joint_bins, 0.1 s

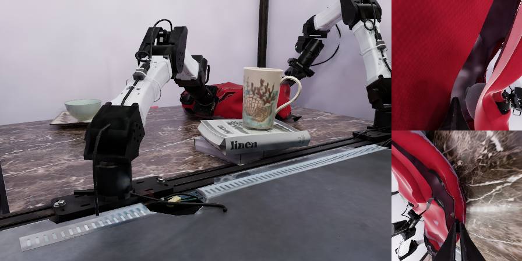R joints -15 121 102 -68 -35 13, 426 -437 100, 20 54 -82, -45 -69 -57, 9. L joints -46 155 128 -7 12 -78, 468 -123 29, 41 -72 -56, 24 -51 83, 0. Camera -552 563 269, 83 -49 -25, -51 -86 -1

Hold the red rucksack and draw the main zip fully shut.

129 130 128 132 130 132 0 128 128 128 128 128 128 0
